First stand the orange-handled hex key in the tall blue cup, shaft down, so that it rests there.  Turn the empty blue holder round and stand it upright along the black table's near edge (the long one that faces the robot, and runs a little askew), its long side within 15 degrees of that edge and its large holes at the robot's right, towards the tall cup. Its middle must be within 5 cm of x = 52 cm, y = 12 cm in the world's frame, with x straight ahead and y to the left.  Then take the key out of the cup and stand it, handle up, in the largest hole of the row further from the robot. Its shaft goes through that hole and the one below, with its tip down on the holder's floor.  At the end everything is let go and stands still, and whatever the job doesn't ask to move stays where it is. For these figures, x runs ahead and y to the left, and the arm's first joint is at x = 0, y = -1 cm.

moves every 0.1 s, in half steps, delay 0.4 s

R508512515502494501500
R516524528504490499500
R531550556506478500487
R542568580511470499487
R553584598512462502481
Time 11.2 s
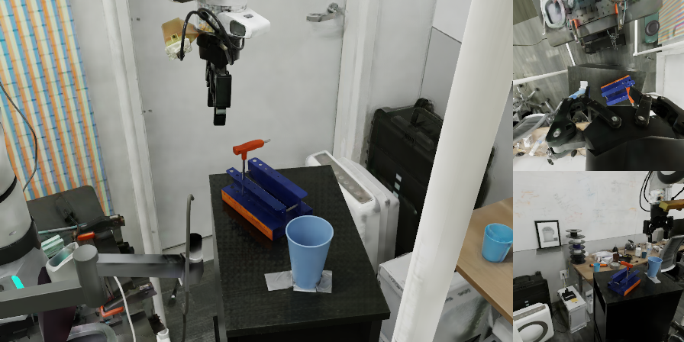C536 R481646492491599486480512597088e388540445

R560592609512458502490
R561588607511460504484
R561582601511462504492
R555568586510468503489
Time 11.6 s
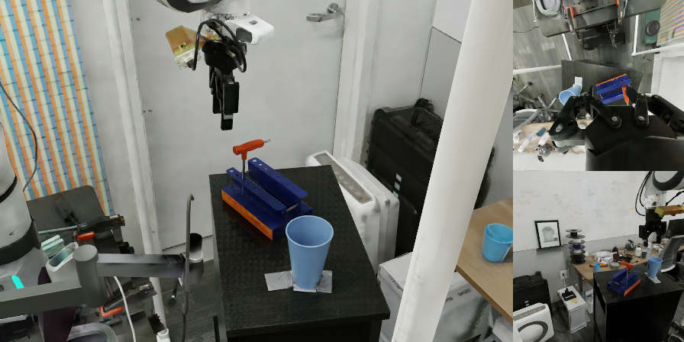C536 R484652498493599489471509595075e394541448

R550556574510472503500
R541538557508478502495
R532526546506482502500
R524512531504488501500
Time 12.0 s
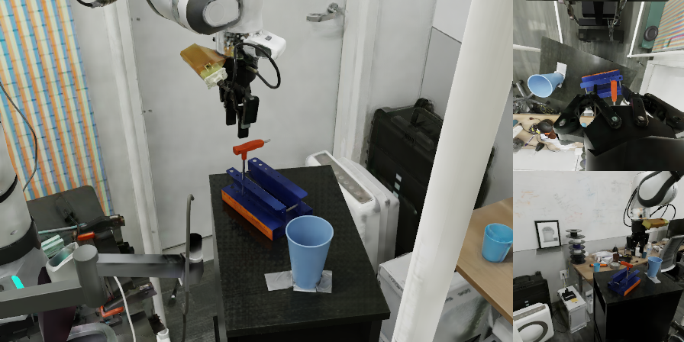C536 R491666512494600493454503589058e408544454

R516502522502492501500
R512498514
R507496511
R506496508
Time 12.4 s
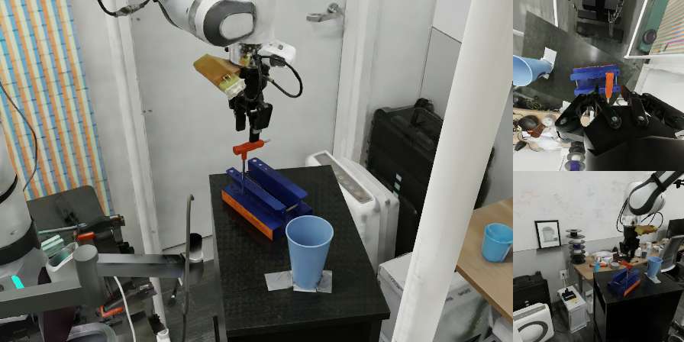C536 R495673519493600496445500584053e417547459

R506496508
R505496506
R503498503
hold
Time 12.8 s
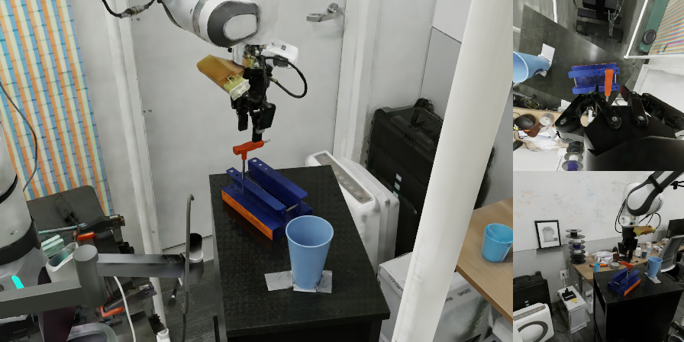C536 R496673520493600496444499583053e418548460

hold
hold
hold
hold
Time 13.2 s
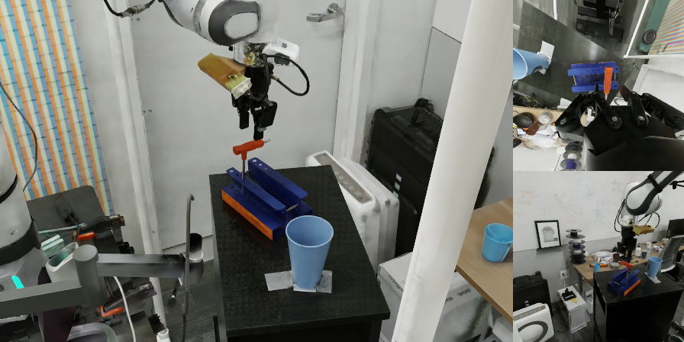C536 R497673522494600497443499582053e419548460

R497516497
R496532499500504500500
R496550499
R498562499500506500500
R500556500501506498500
R501548498501506498500
R503530497501506496494
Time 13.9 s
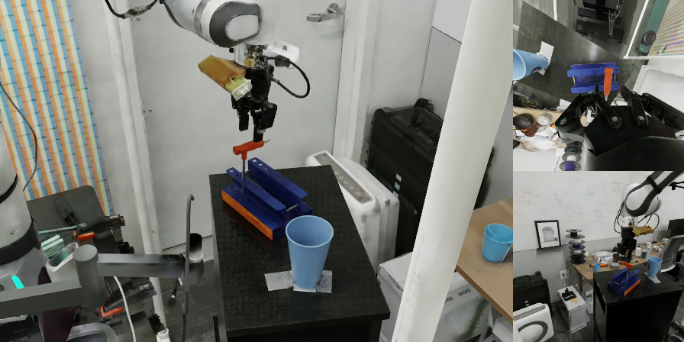C536 R497674521492600496443499582053e420549460

R506516495502506494494
R506506495502506494489
R506504495500506494494
R504502495500506494460
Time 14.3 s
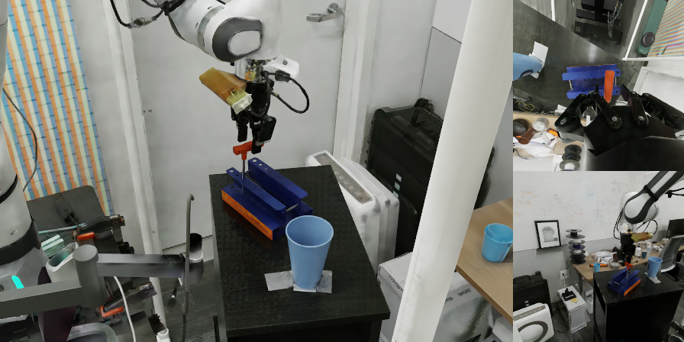C536 R496682522490599496443498582052e424551462

R504502495500504494460
R499482491499504496463
R493460489501502498472
R494424492501502498481
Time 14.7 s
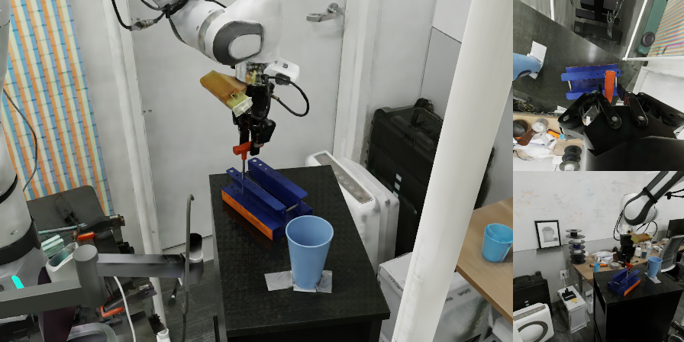C536 R496683522490599496444497583038e424552462

R496392492501500498482
R495370494500500500482
R497360497
R497358501
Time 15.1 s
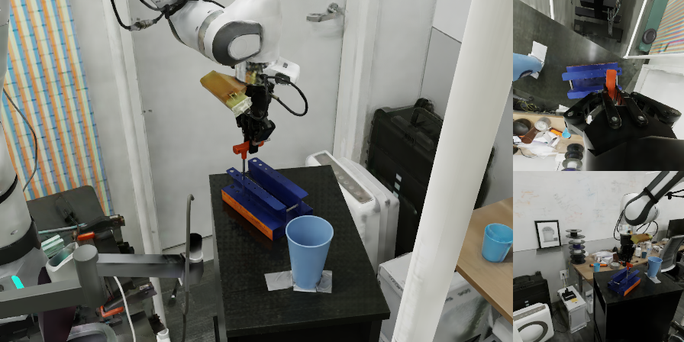C536 R497682522492600497445498583018e423551462

R497364503
R502370494
R507372485503498505490
R525404445503502505490
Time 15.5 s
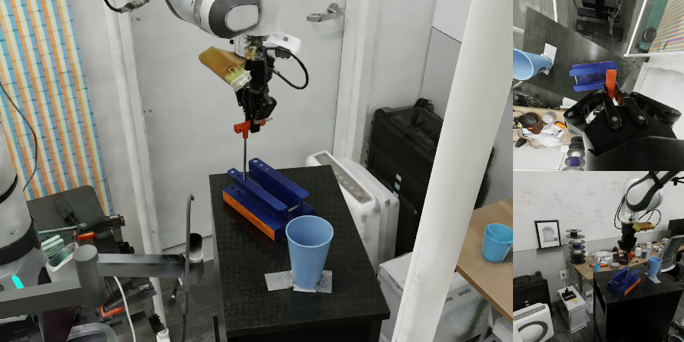C536 R498666521494600496446500584018e416547459

R543432409503506505490
R558468376503508505490
R562490362503508505490
R562502360505508504490
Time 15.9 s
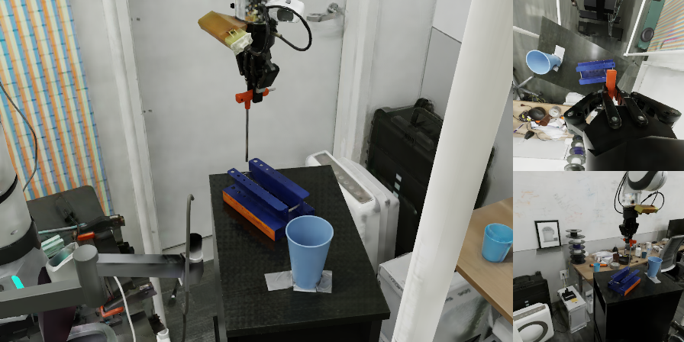C536 R500648520495600496447501585018e411545456

R559504363505506504490
R558508367504506501490
R561510372504506499490
R561510385504506499490
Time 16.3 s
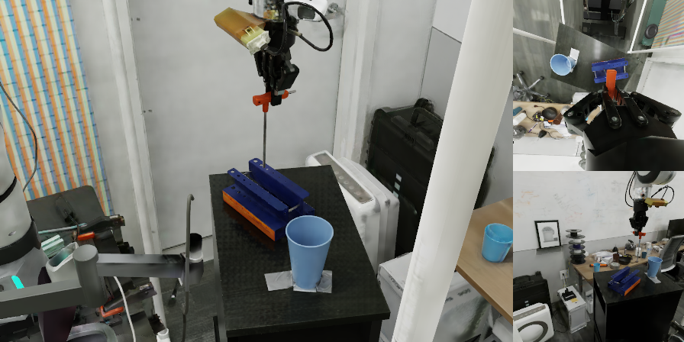C536 R510643502496600496452502588018e410544452

R561512393504504499490
R556508415504504499490
R553506431
R542502452
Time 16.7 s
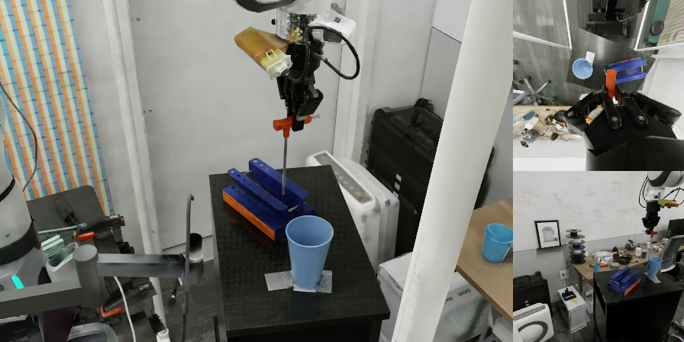C536 R519644480496600496457502590018e412544448

R535500469504498499490
R525500487
R519498500
R513498504
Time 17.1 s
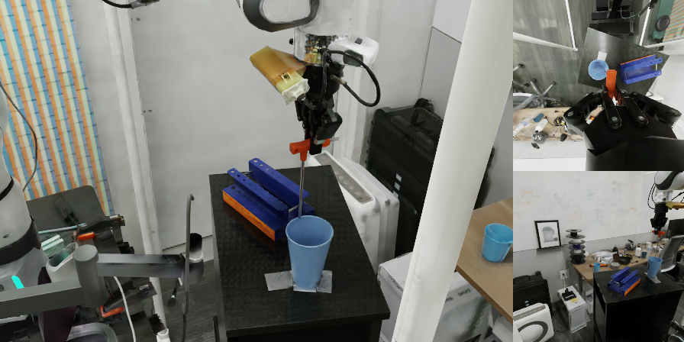C536 R526646464496600497461502592018e415545446

R513496506504496499490
R511496505504496499490
R511496505504496501490
R509498505
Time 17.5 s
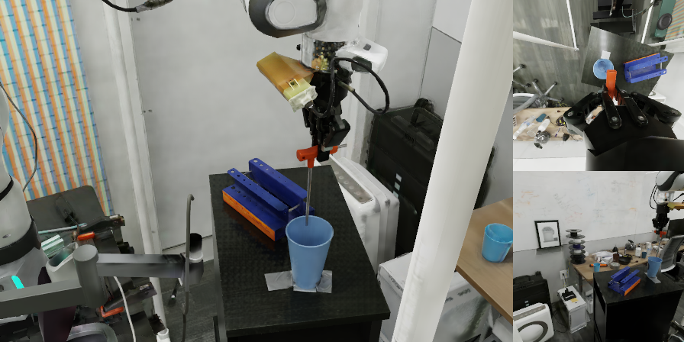C536 R528646461497600497462502592018e416545446

R507500504
hold
hold
R495498503
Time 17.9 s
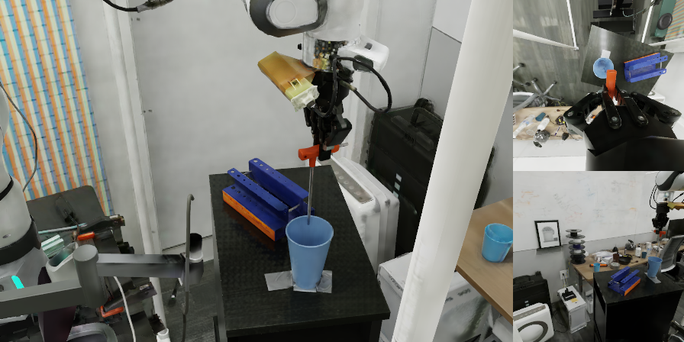C536 R529646461497600497461502592018e417546446

R493496502
R494496500
R494498498
R496498499
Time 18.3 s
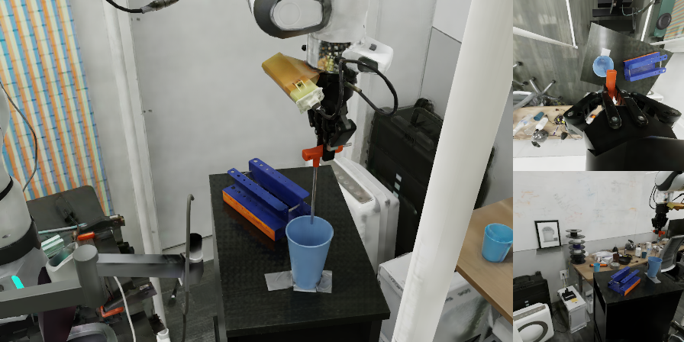C536 R530646462497600498460500592018e418546446

hold
hold
hold
R504518501499500504490
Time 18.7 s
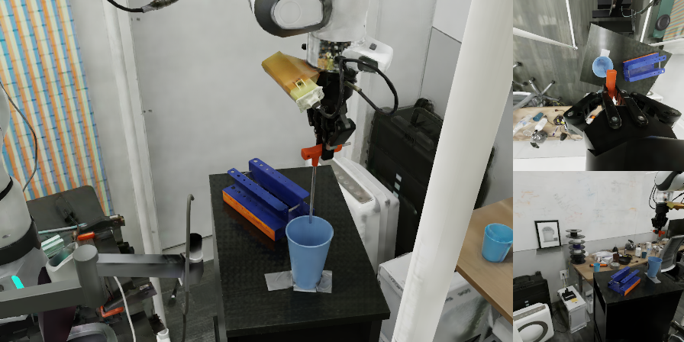C536 R530646462496600498460500592018e418546446

R508538502496500507490
R519574508493500517490
R531604510489500522490
R541626511485502527490
R547638510481502528490
R548636509480502529490
R546628508479500527490
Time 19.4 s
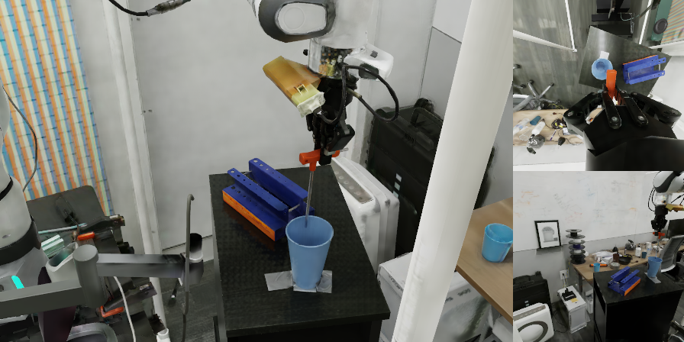C536 R529651462492600498460499592018e422548447

R542608507480500523490
R538592506481500519490
R532568504485502514490
R529550501486502510490
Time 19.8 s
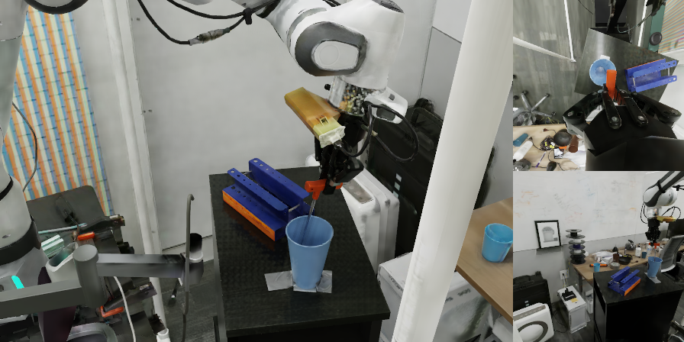C536 R532669464477597493460497592018e438558450

R523528499487502507490
R518514497489500503490
R514506496490500499490
R511502497490500499490
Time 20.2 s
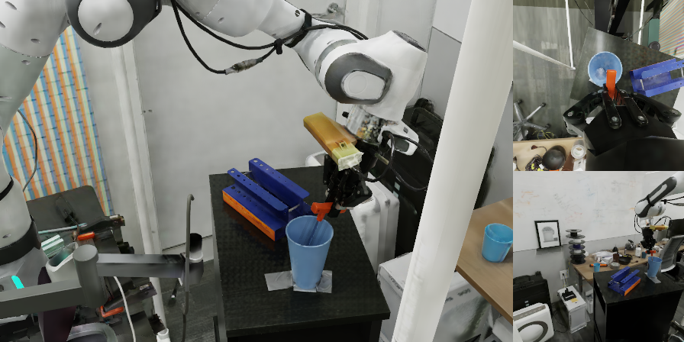C536 R535683465466593488460497592018e450570453

R508502496490500499490
R506504495490500499490
R505506497490500497490
R503506497494500498490
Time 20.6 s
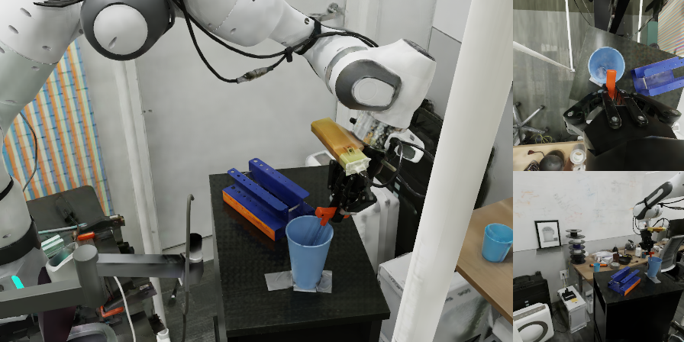C536 R537685466464592488460496592018e453574454

R503504497
R504500495
R504500495
hold
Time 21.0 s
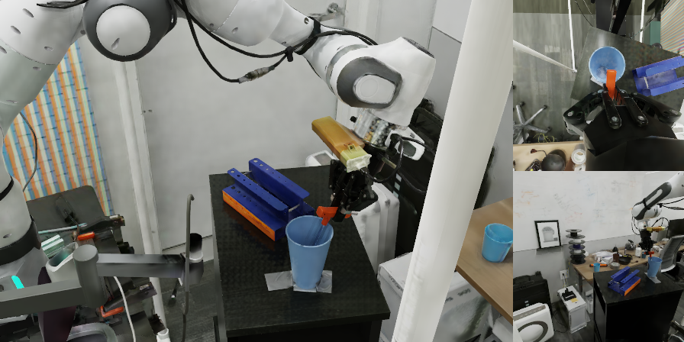C536 R537685466464592485460500592018e454575454

hold
hold
hold
R499500502500500500535
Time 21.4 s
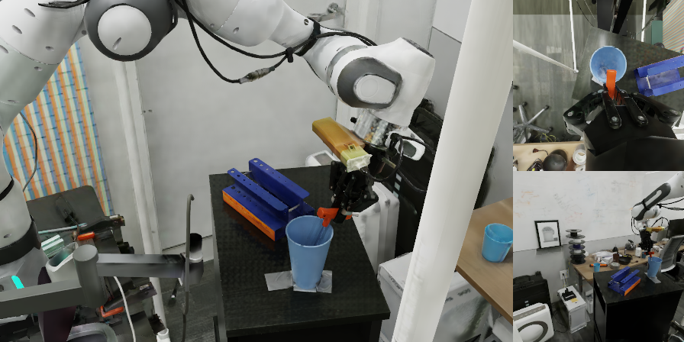C536 R538686465464592484460501592018e454575455

R499500502500500500535
R499500502500500500534
R500500500500500500526
R500500500500500500517
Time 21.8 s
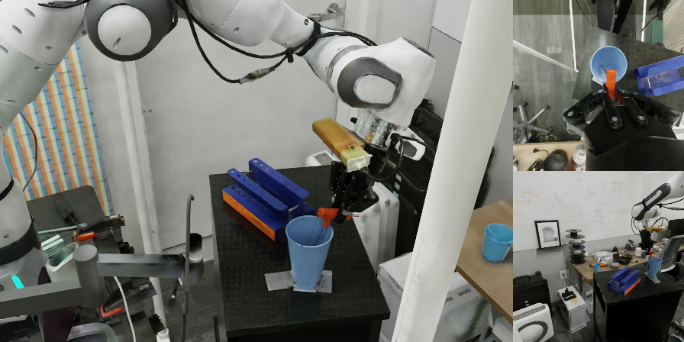C536 R538686465464592483460501592018e454575455

R500500500500500500509
hold
hold
hold
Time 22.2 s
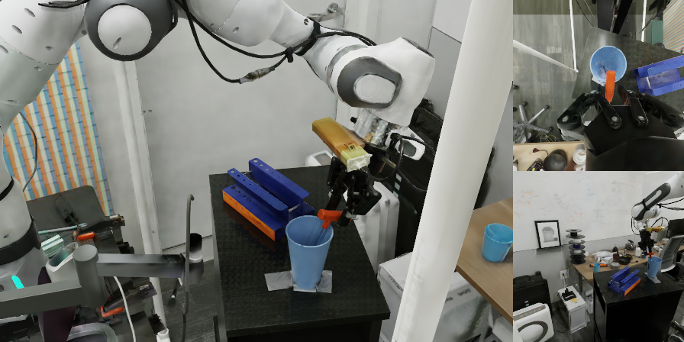C536 R538686465464592483460501592048e454575455

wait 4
R508482502
R515462507
R517432526501510496500
R514410544504520495500
R483430583506548487500
R452454613508572481500
R424482629505590476500
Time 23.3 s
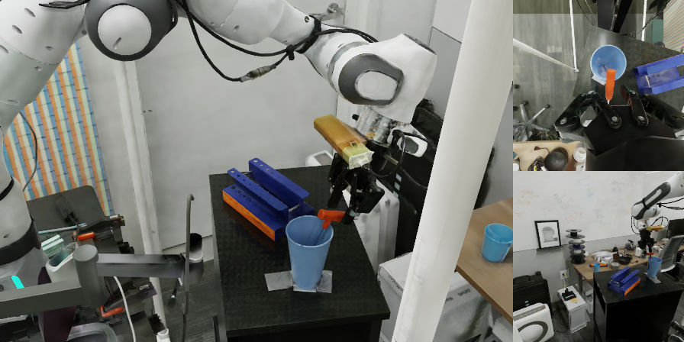C536 R539683466465592484460502592053e453575455

R406502634504598474500
R394518632500598473500
R387528626498596474500
R388542616493592475500
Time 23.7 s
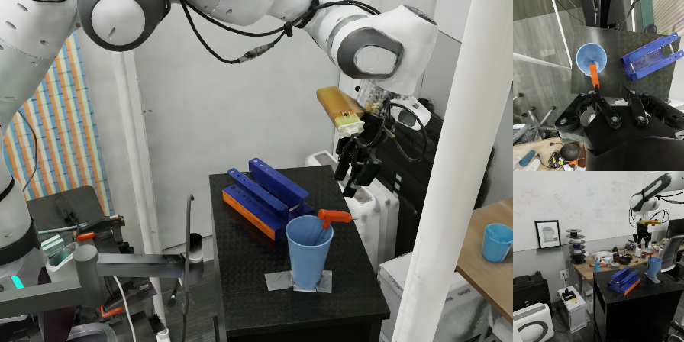C536 R541675477470595493483502599053e450571457

R391554608493588477500
R404560592491576481500
R415560576493566483500
R435552555492554487500
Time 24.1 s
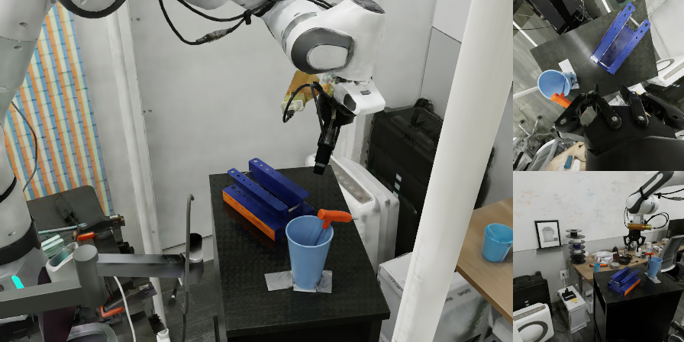C536 R532678500484599503530502595053e440562461

R449542543493546489500
R464530527494534492500
R476526518494526494500
R486518506495516496500
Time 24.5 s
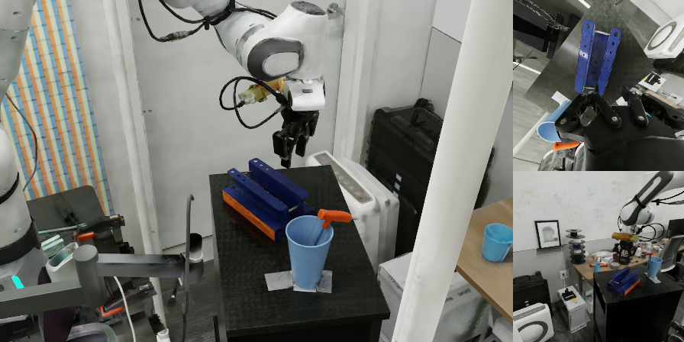C536 R519688517495600503563501577053e433559468

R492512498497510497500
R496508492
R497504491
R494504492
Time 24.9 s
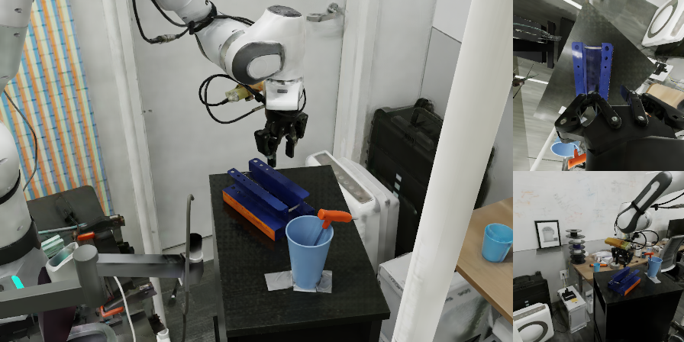C536 R514692523499600501575500566053e431559472

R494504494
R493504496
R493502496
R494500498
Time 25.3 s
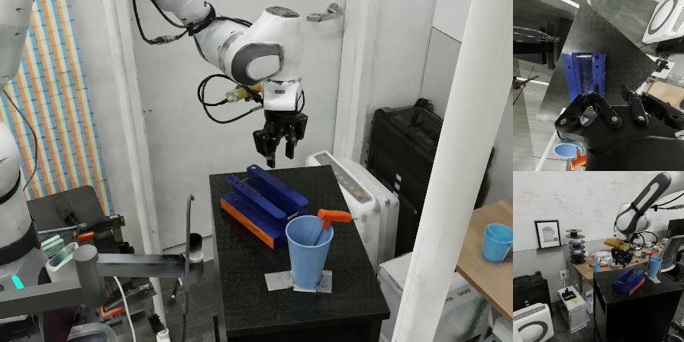C536 R514693523499600500577500564053e431559473

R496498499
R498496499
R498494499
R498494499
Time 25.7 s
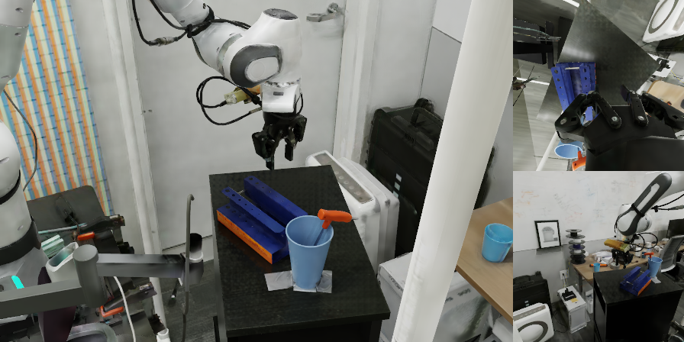C536 R514694523500600500578500563053e431559473

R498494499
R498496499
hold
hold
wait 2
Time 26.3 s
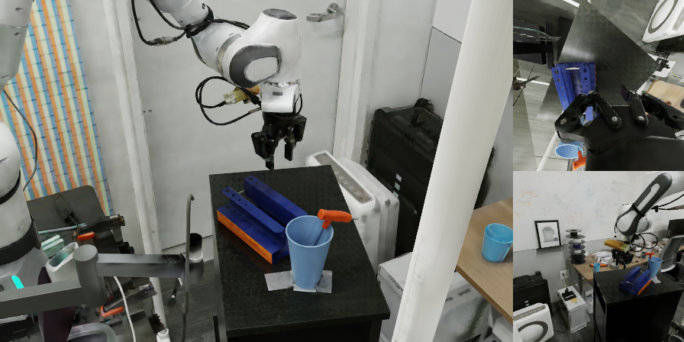C536 R514694523500600500578500563053e431559473

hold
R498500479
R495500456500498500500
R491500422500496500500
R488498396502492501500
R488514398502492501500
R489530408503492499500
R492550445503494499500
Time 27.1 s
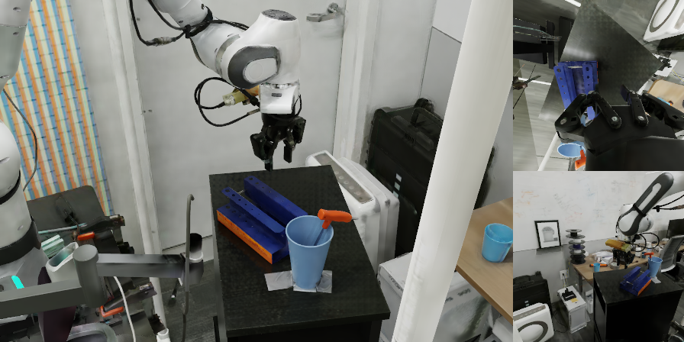C536 R513694520500600499578501563053e430558471

R493566475503494499500
R499562496502494501500
R505558504
R510542507504496501493
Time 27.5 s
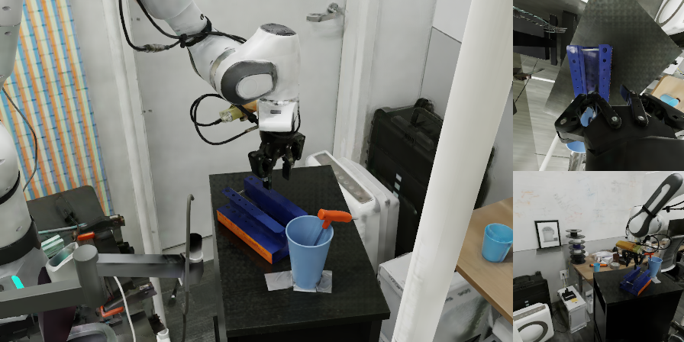C536 R511696505500600499577501564053e429556467

R512528510504496499493
R513518510504496499489
R513512510504498501494
R512510510504498501460
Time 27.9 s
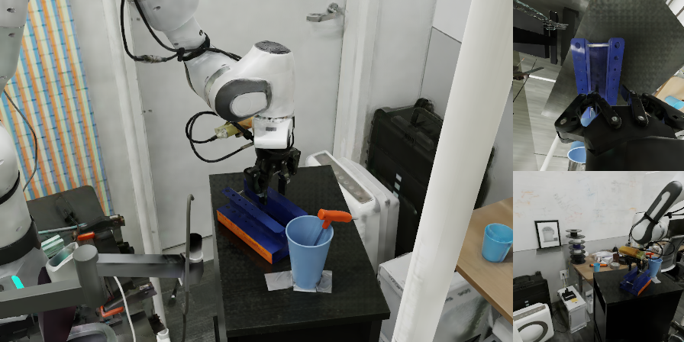C536 R509703502500600498576501565052e431558468

R510510509504498501460
R510512509504498501463
R507512504503498503472
R505512504501498503474
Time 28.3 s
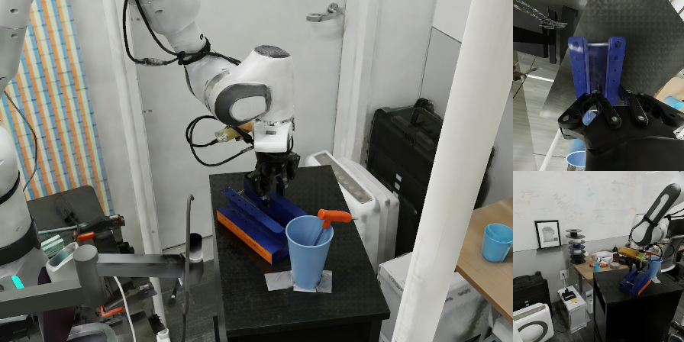C536 R510705502501600498576501565038e432558468

R505512504501500503474
R505512504499500502474
R505512504
R505512504
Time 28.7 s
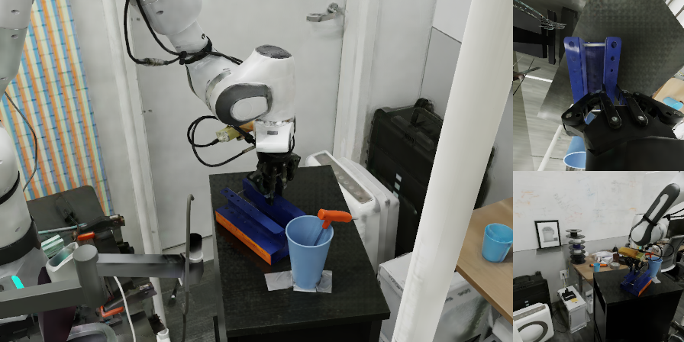C536 R510704503500600500576500565026e433559468

R505512504
R505496504
R505482504
R498472512499480502490
R492464520499462502490
R480464536499436502490
R472466544500416500490
R465466544500404500490
R462466541498396499490
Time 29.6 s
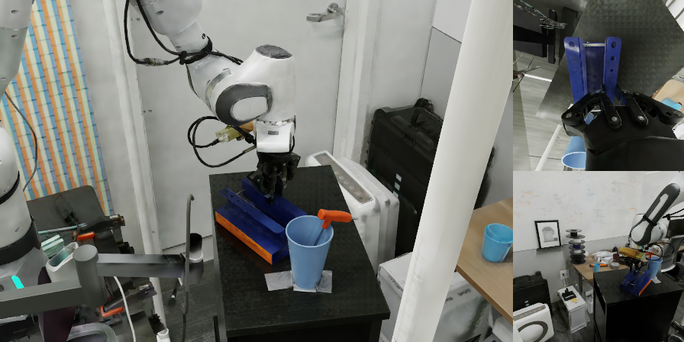C536 R510704504500600500573500569026e433559468

R461468532498394499490
R459468525498394499490
R459468519499394497490
R457468516499394497490
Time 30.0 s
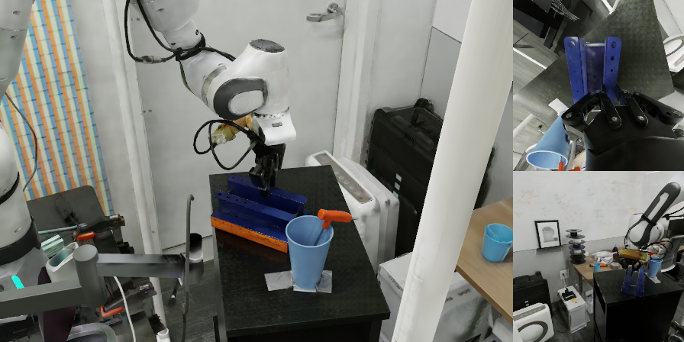C536 R506704511499600501539499592026e432558468

R460468513499392497490
R463468510499392496490
R467470506499392496490
R468470503500392494490
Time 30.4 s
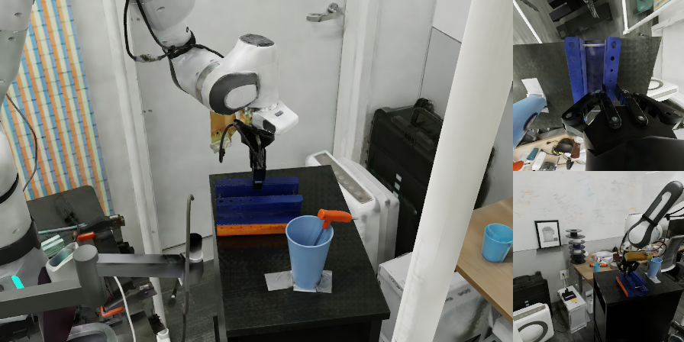C536 R500704518498600501486499599026e432558467

R473470500500392494490
R477470499500392494490
R484470499500394494490
R488470498500396494490
